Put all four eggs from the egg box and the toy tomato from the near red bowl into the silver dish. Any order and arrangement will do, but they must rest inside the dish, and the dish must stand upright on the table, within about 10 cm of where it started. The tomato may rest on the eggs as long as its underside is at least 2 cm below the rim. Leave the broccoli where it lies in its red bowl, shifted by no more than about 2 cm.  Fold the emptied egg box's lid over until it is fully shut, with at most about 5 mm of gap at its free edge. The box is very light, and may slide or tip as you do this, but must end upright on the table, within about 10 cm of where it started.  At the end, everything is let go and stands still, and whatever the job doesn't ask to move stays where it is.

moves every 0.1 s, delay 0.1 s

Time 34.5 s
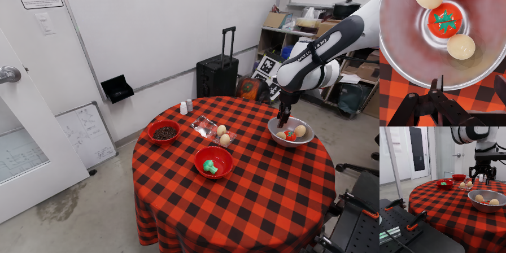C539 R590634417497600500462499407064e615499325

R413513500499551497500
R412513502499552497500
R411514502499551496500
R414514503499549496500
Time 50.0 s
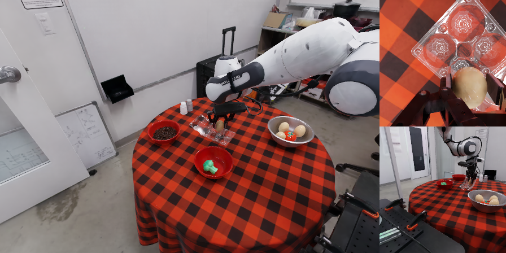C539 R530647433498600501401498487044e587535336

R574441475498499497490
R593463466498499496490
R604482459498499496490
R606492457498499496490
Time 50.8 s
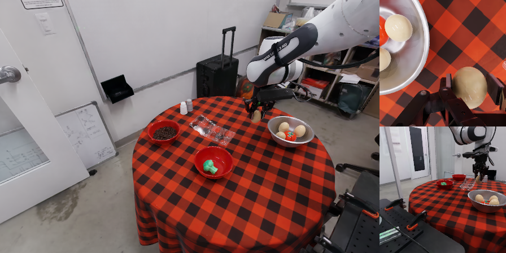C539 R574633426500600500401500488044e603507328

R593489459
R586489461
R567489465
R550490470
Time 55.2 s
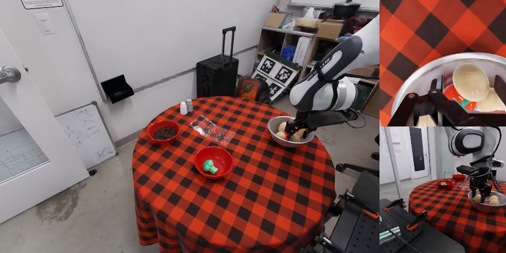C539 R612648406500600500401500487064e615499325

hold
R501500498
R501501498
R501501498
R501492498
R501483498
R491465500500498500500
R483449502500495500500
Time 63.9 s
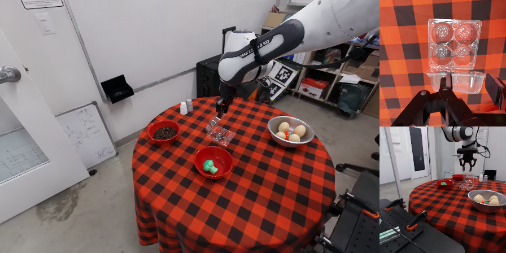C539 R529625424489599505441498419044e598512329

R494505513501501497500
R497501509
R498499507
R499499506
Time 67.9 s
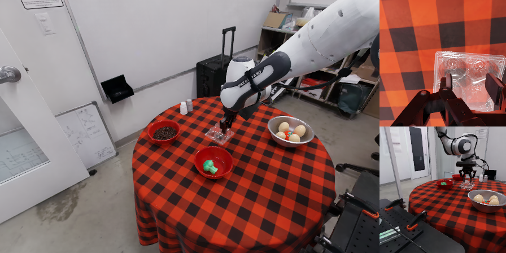C539 R536646423494599508438502421044e594519332

R503508492
R502500492
R502491492
R504471491
R505451490498499501500
R511434485495499498529
R518424481493499494529
R521433481494499493536
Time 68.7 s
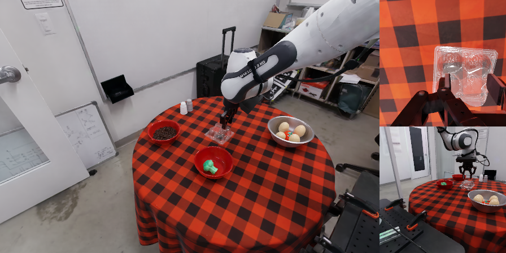C539 R536636421494600505439500421052e596515330

R519447483495499493527
R513468487497500495518
R508485491498500497508
R505494494
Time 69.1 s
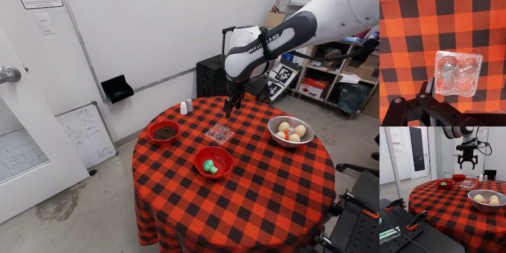C539 R540621418498600500440499420084e600507326

R505497495
R504497496
R504496496
R503496497
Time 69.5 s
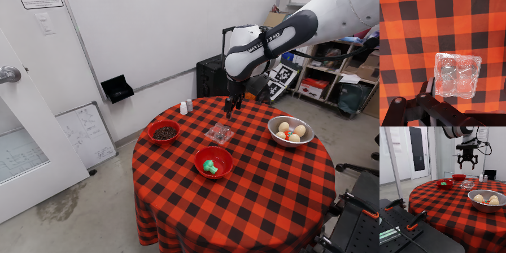C539 R541621418499600499440499420083e601507325

R502496497
R502496497
R501497498
R501498498
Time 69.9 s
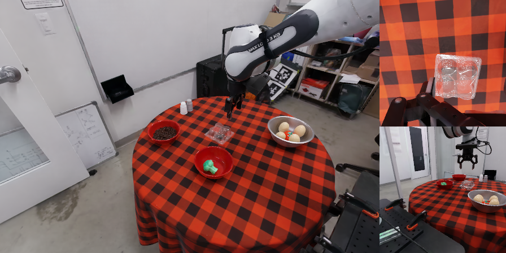C539 R541620417500600500440500420083e601507325

hold
hold
hold
hold
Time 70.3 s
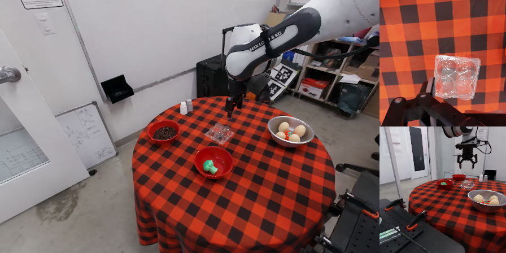C539 R542620416500600499440500420083e601506324

hold
hold
hold
hold
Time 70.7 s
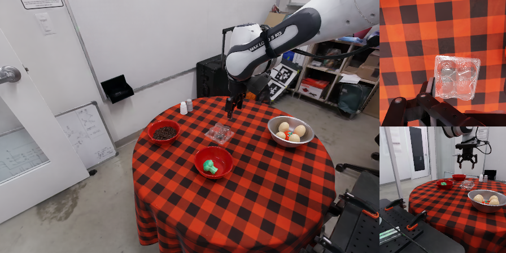C539 R542620416500600499440500420083e601506324

hold
hold
hold
hold
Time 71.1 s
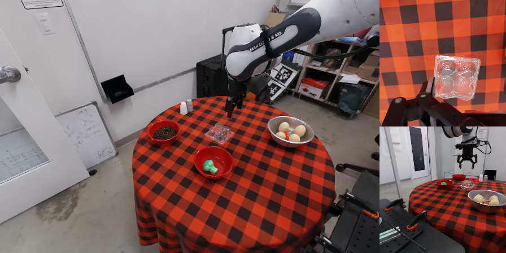C539 R542620416500600499440500420083e601506324

hold
hold
hold
hold
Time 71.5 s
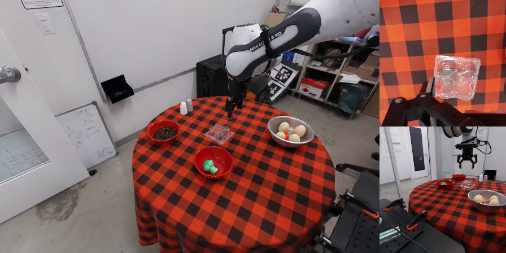C539 R542620416500600499440500420083e601506324

done
